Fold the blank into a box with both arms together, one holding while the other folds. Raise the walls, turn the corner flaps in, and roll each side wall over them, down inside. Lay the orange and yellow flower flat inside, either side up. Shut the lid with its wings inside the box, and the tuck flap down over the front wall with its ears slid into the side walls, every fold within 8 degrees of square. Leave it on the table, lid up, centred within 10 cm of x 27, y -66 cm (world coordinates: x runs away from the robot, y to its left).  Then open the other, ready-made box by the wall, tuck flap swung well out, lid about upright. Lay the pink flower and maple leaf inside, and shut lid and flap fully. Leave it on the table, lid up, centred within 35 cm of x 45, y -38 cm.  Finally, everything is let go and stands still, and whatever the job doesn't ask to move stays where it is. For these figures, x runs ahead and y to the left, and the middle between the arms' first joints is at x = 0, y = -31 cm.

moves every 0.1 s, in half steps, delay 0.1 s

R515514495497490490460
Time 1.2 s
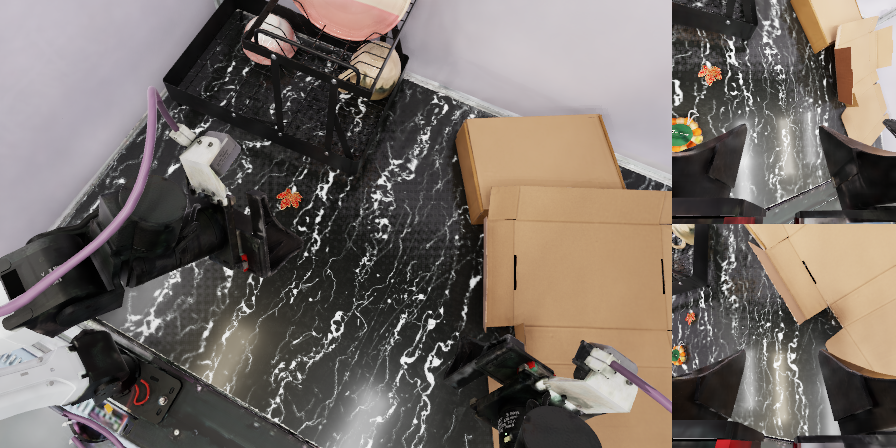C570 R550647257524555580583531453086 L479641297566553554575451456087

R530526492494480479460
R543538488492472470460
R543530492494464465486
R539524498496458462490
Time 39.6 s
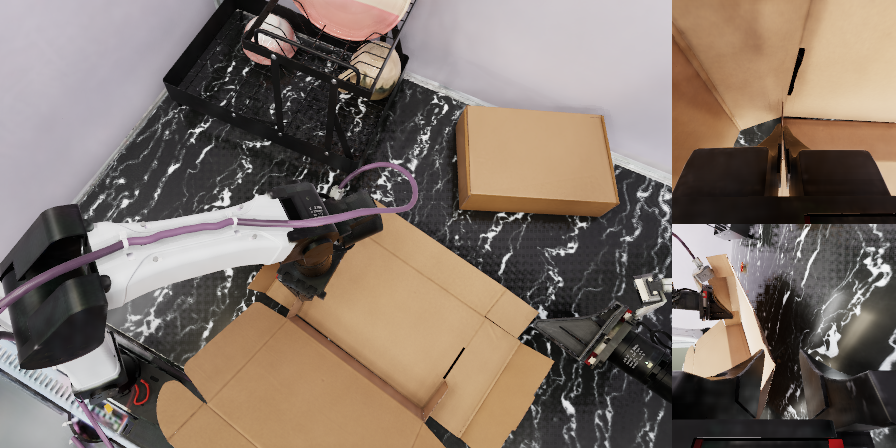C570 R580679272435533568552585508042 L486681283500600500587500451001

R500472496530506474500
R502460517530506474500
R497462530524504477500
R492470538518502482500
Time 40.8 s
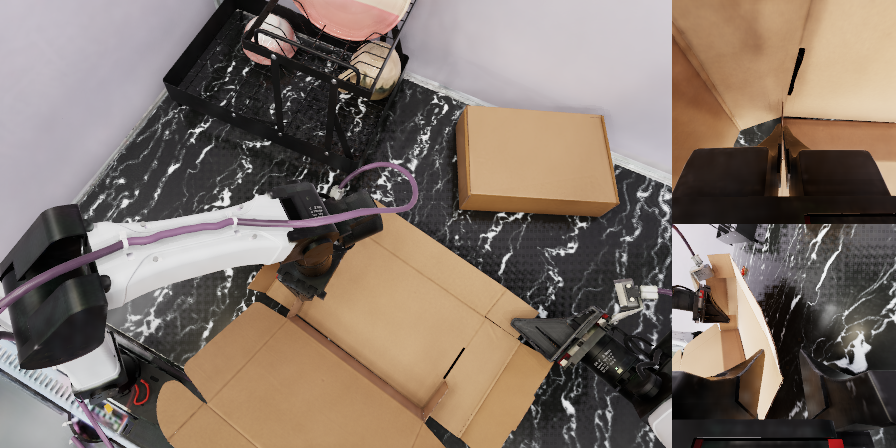C570 R572679274438530573556582514042 L486681283500600500587500451001

R501480520506502486500
R506484517506502486500
R509486513506502486500
R509486513506502486500
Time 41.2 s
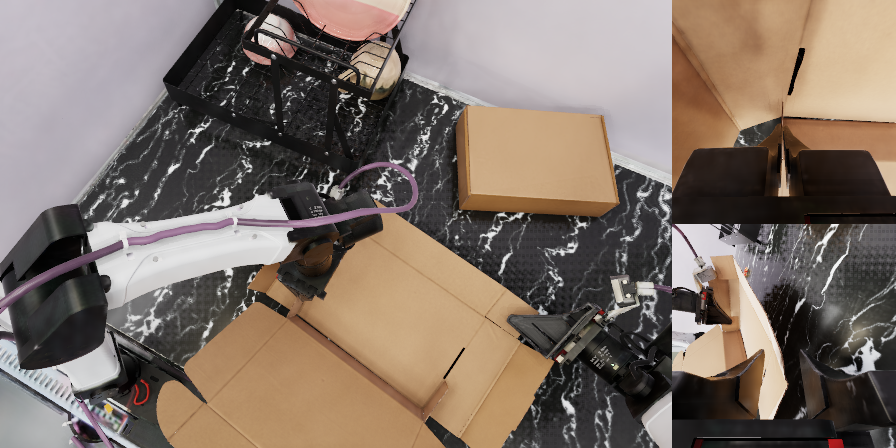C570 R571678274438529573556582515042 L486681283500600500587500451001

R507486514506502486500
R506486513506502486500
R504490509504502489500
R504496504502502495500
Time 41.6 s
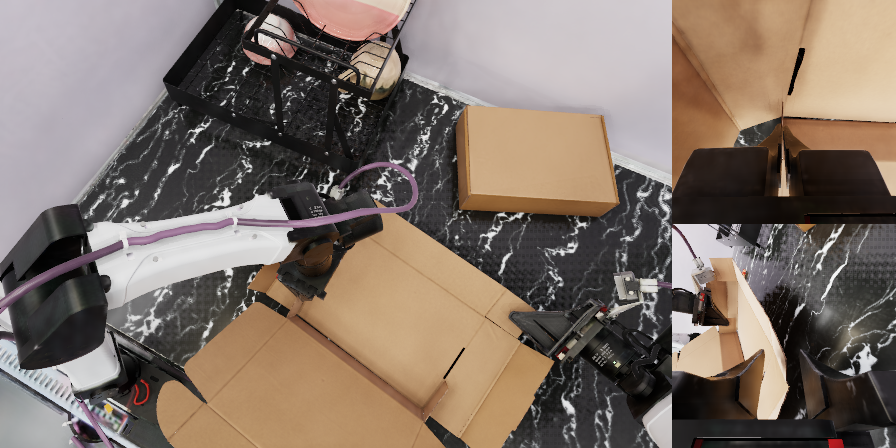C570 R571676276440530574560578517042 L486681283500600500587500451001

R502504499
R499508498
R498506496
R498504496
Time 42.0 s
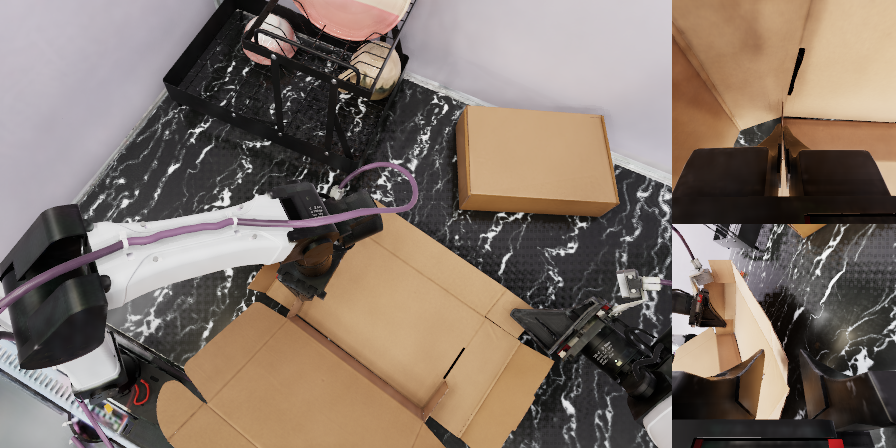C570 R572676276441531575562577517042 L486681283500600500587500451001

R499504498
R499504498
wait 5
R499502498498498501460
R499502498498500501460
R499502498498500501471
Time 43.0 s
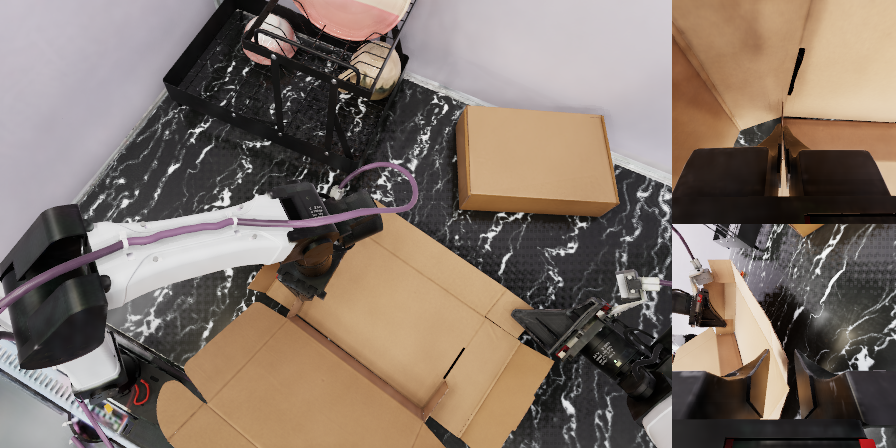C570 R572676276441531575561577516015 L486681283500600500587500451001

R504502503
hold
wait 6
R491484496497506490499
R481468489492512484499 L498502501
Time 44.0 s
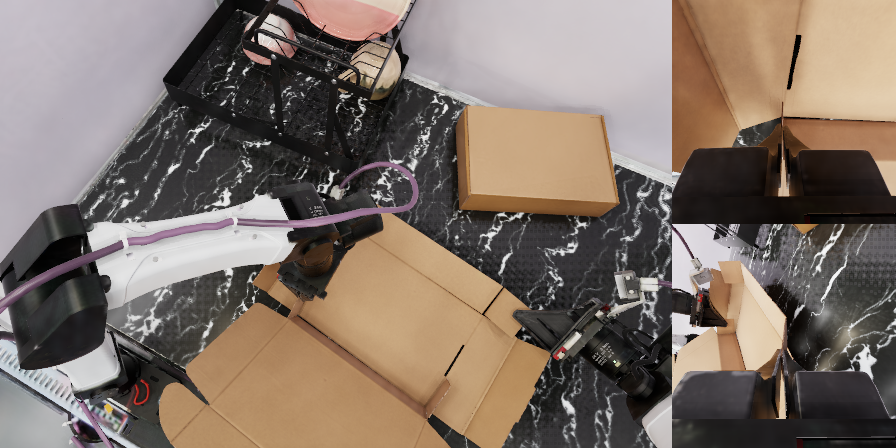C570 R571676276441531574561578516001 L486681283500600500587500451001

R479468493486518471499 L498502501496500502500
R480466501484524463499 L502504504495500503500
R483476511483526462499 L503504505495500503500
R486496507478530464499 L504506504493500504500
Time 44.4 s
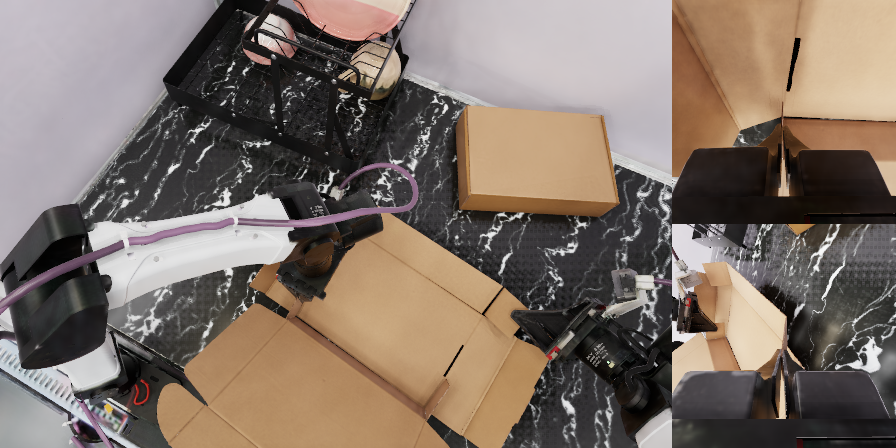C570 R569673276452543576572569507001 L486681283499600499587500451001

R488506504479534463499 L504506504491500504500
R490508503485536461499 L507504505490500503500
R492506502490536458499 L508502507489498501500
R494504505496536455499 L507502510491498500500
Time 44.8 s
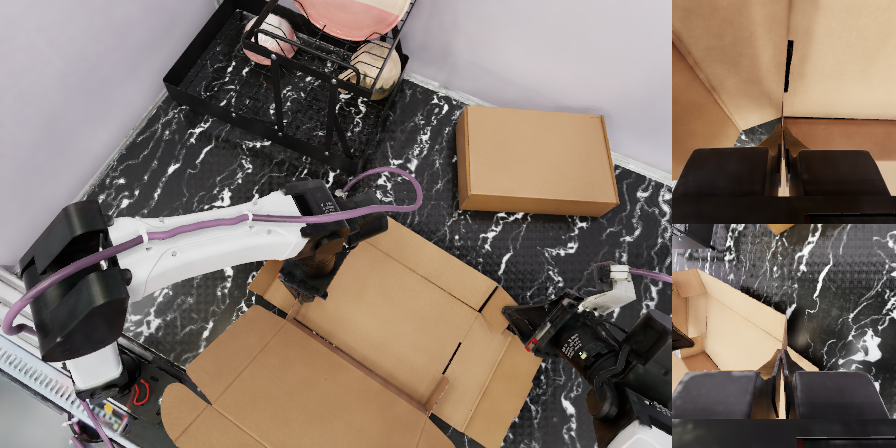C570 R566674277471558576584554491001 L485682282494600495586502450001

R496504506497536454499 L510502511491498500500
R498504505499538453499 L513502512493498499500
R502504504501540453499 L513502512493498499500
R502504504502542454499 L513502512492498497500
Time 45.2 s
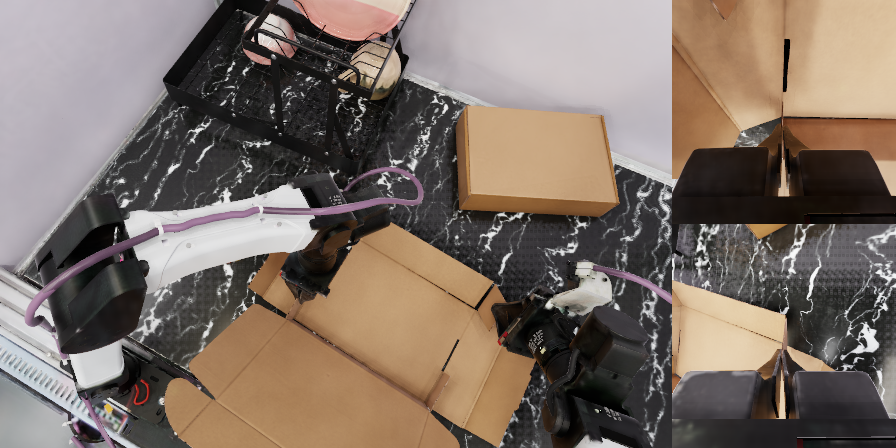C570 R563676278494564577591535478001 L485682282491599490587503450001

R504506503504542458499 L513502512492498497500
R507504501504540460499 L511502513492498497500
R511506495504536467499 L509502509493498499500
R512510492503536470499 L508502507493498499500
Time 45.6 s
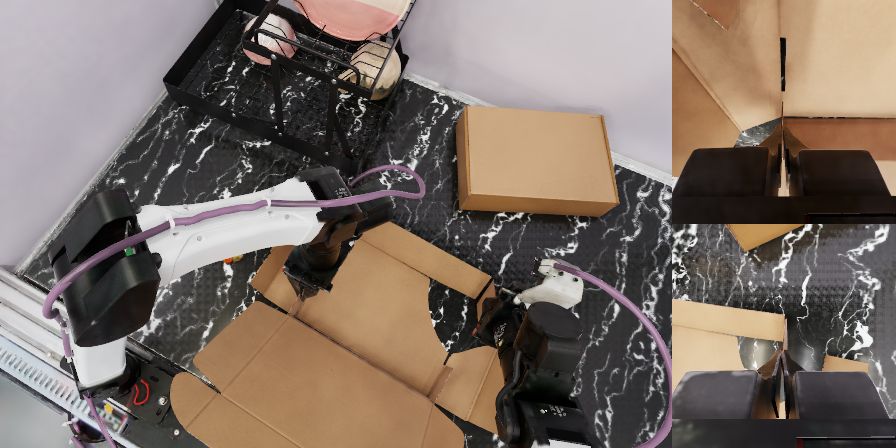C570 R560676280520561577592515464001 L486682284490599487586502450001

R510514493501536470499 L507504505492498502500
R508516494502534472499 L504504504492498502500
R511516490501528479499 L502504504492496502500
R513516487498520487499 L498502501494496501500
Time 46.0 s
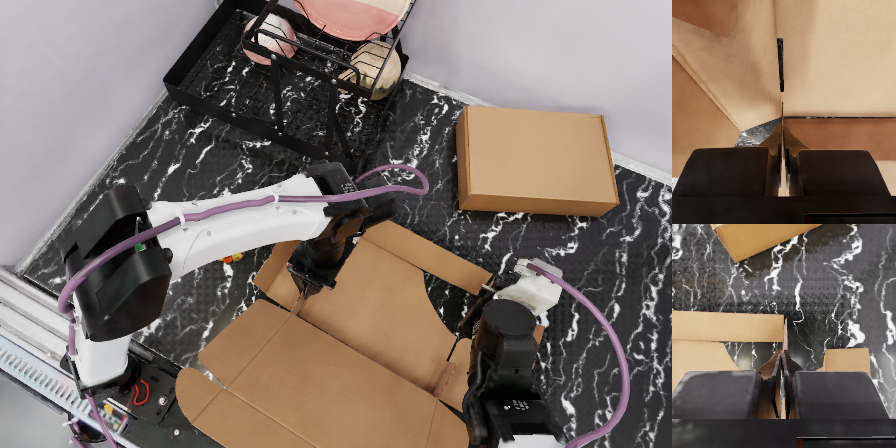C570 R559676282535556576590505456001 L487683284489598486586502449001

R516516483497514495499 L498502501496496500500
R516516483496512497499
R516516483496512497499
R516516483496512497499
